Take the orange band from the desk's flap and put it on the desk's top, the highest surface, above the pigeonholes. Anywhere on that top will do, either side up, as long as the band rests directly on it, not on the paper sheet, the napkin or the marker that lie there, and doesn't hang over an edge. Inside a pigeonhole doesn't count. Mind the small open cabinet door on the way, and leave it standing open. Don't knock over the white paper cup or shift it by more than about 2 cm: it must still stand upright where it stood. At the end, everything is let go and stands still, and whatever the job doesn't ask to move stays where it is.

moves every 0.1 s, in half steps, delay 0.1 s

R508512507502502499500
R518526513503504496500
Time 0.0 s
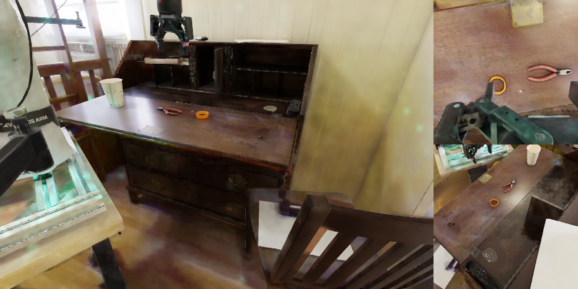C528 R464519433495600503414494551088e375411364

R534552528505512493500
R548576538510520488500
R555596547513530485500
R559610551516536483500
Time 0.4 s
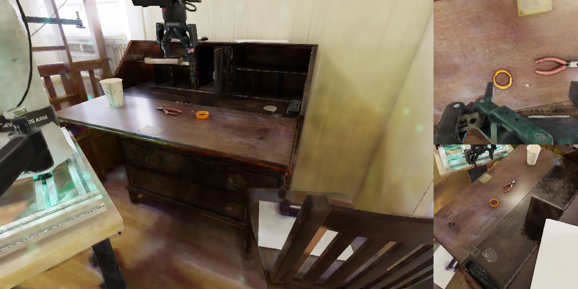C528 R469525437501600506416497555088e379411368

R556616550517540480500
R554616549519542479500
R550618547517540480500
R548620543518538482500
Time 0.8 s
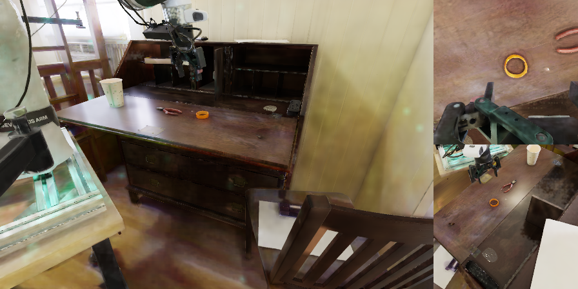C528 R477539443512598513426500567088e388411377

R541612538513532487500
R536602531511524490500
R528580524506516495500
R524560521504510496500
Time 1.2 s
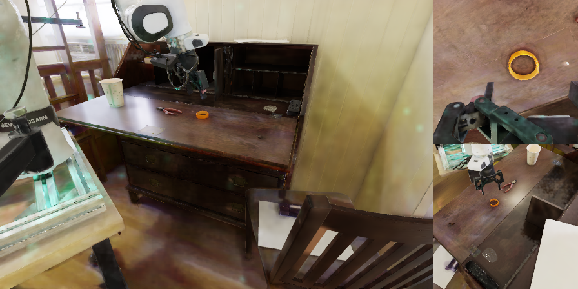C528 R483558448523596517438501578088e402415391

R521532519504508498500
R519514515504506498500
R515502513504504498500
R512496510
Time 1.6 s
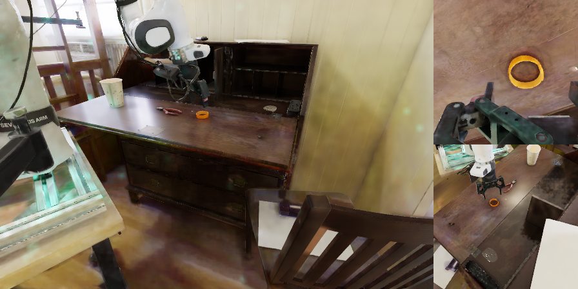C528 R485564449524596517439501579088e408418397

R510496506
R509496504
R508498503
R505500502
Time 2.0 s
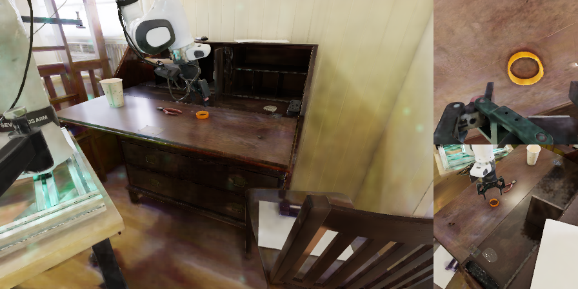C528 R485564450524595517440501580088e408418397

hold
hold
hold
hold
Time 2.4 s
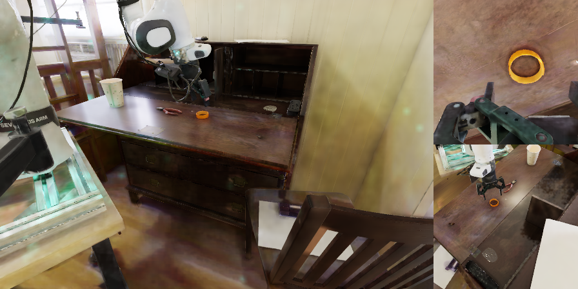C528 R486563450525595518441500580088e408418397

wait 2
R502516499
R502530499
R504540500
R506542499
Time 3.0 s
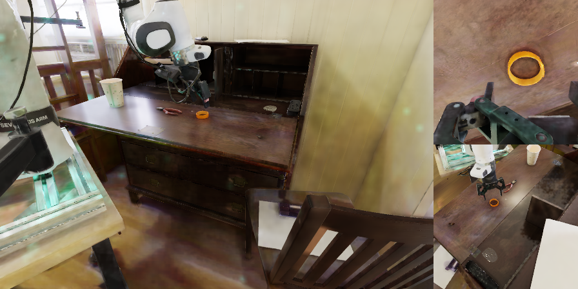C528 R486565450525595518441500581088e410419398

R507538501
R507530501
R507524501
R507520501
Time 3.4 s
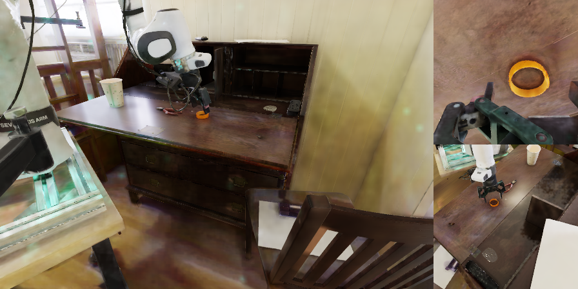C528 R486571450525595518442500581088e414422401

R505520502
R504518500
R504514500
R504508500
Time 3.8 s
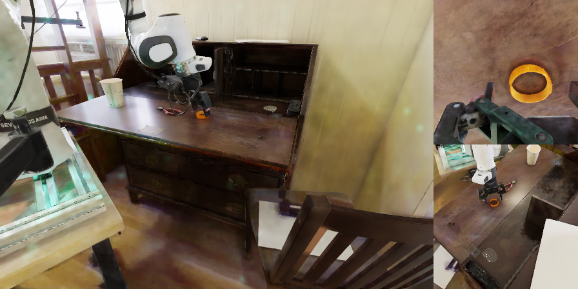C528 R486574451525595518442500581088e417424402

R504504498
hold
hold
hold
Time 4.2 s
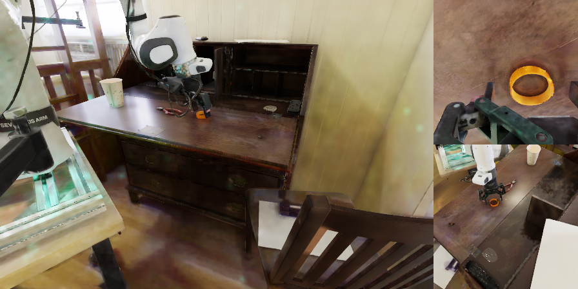C528 R487575451525595518442500581088e418424402

hold
hold
hold
hold
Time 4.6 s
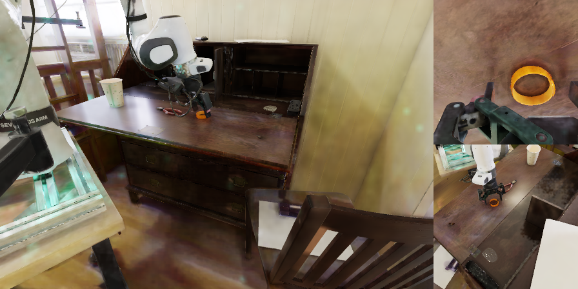C528 R487575450525595518440500580088e418424402

hold
R500498500500502500460
R500498500500502500460
R500498500500500500460
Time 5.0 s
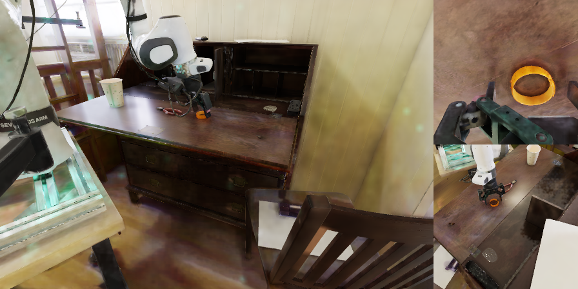C528 R487575450525595518441500580081e418424402

R498498501500500500460
R498498501500500500460
R498498501500500500460
R497500499500500500460
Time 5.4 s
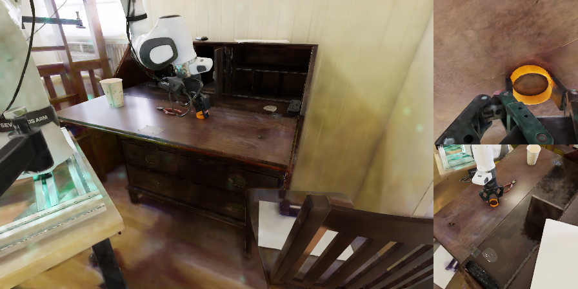C528 R487574451525595518441500580049e418424402

R497500499500500500460
R497500499500500500460
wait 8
R498482501
R498464501
R500426504
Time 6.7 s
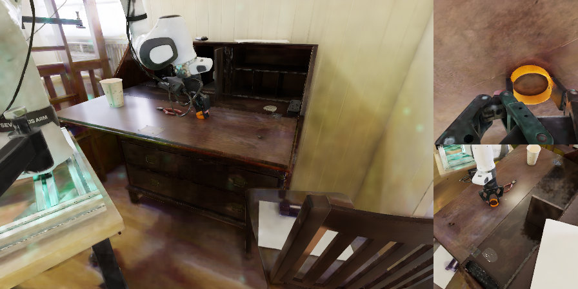C528 R487574451525595518440500580048e417424402

R498390505499498503490
R496354515499496503490
R496328524500494504490
R498318537499492503490
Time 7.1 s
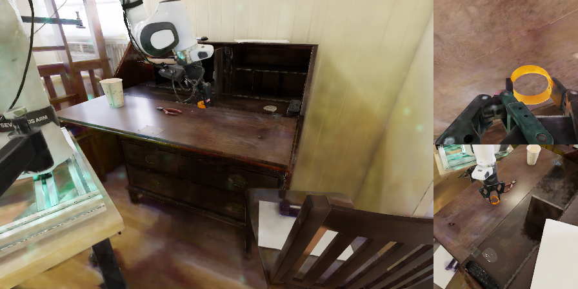C528 R489561454526595519438501579048e409419398

R502316544499492503490
R508326556499492503490
R512336565498492501490
R518350581498490501490
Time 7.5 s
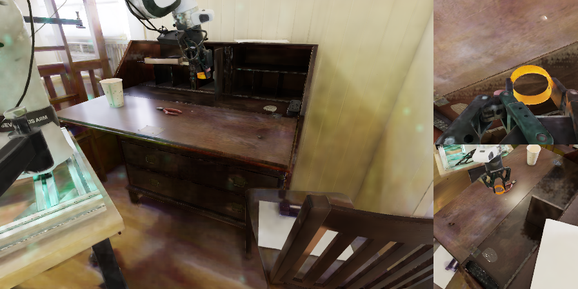C528 R489535463524594522433499575048e396413387

R523360591496490502490
R527372607496488500490
R532382618496488500490
R537398631494488501490
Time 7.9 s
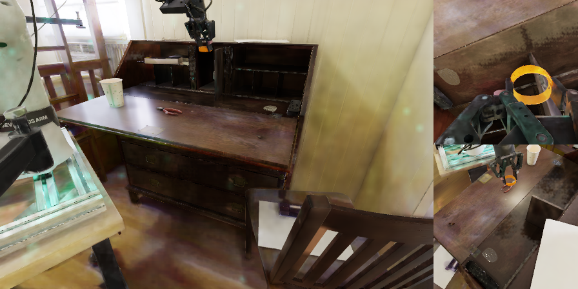C528 R490513477523594526428499569048e393412385

R545414643494490501490
R551436656494490501490
R555450665494492501490
R558468670494492501490
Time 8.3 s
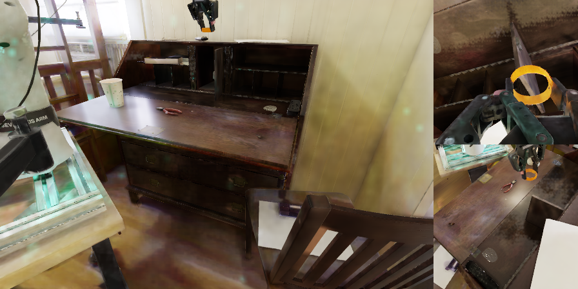C528 R492498498522593528423499563048e398414393

R559478676495494503490
R559494672495496503490
R559504667495496503490
R555516647
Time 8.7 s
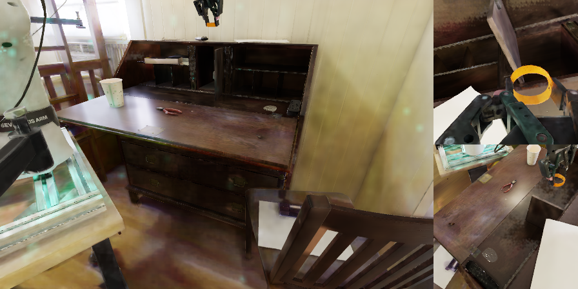C528 R497494522520594529419499558048e408423408

R553522628
R546524598496504500490
R539520574496506497490
R533512544496506497490
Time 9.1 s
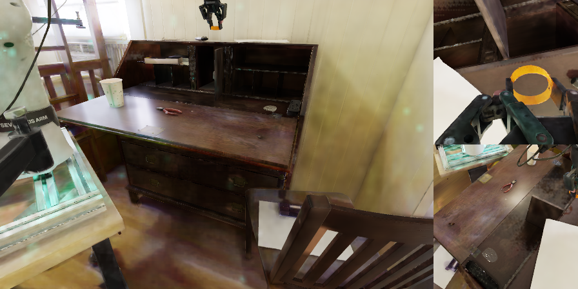C528 R501497540518594529417499556048e416436422

R526504521495506498490
R521498505495506498490
R517494498495506498490
R515496495495506498490
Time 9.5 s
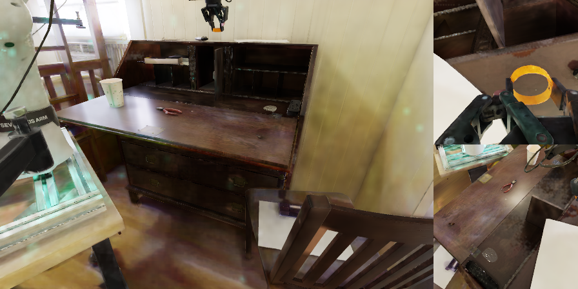C528 R502499545518594530417498556048e418442427

R514500493493508499490
R513500496496506500490
R513502498
R508500498
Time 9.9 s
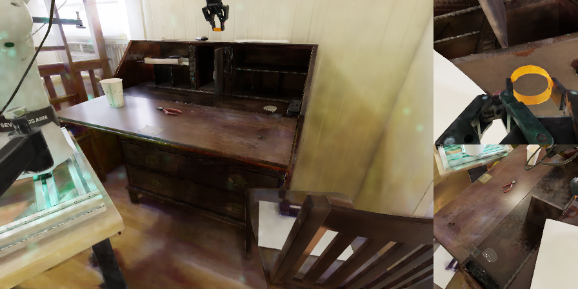C528 R503498544519594527418500558048e419443428

R505500497
hold
hold
hold
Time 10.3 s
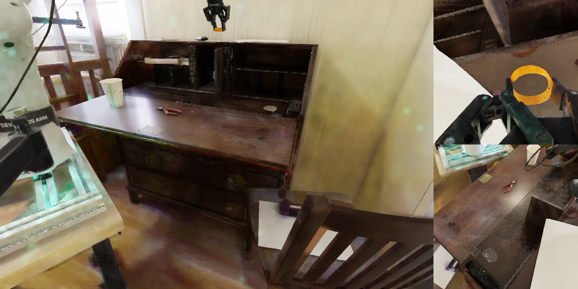C528 R505499544520594527419500558048e420444428

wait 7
R501510511
R504522521
R508532530
R509538536
R509538536
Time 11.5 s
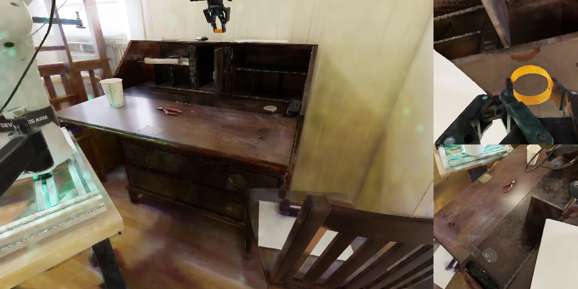C528 R505501545519595527419500558048e420446429

R509526531
R506520526
R507516523
R504516521
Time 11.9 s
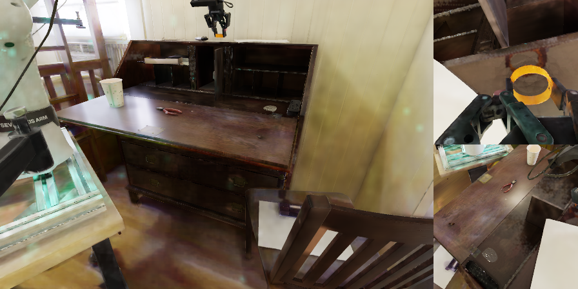C528 R506505547519595526419500558048e422450432

R504518521
R504520521
R504518521
R505512520
